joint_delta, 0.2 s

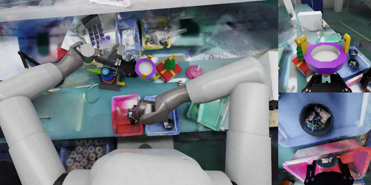R joints 93 10 -123 -112 -74 -40 24, 237 68 45, 5 30 -95, -99 16 0, 61. L joints -90 34 125 -70 -80 -26 -62, 425 17 177, -24 -90 -36, -97 26 0, 20. Camera 138 3 855, 27 4 -96, 1 -100 -4

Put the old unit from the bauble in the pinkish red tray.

R497500498502497502499509 L500500500500500500500480
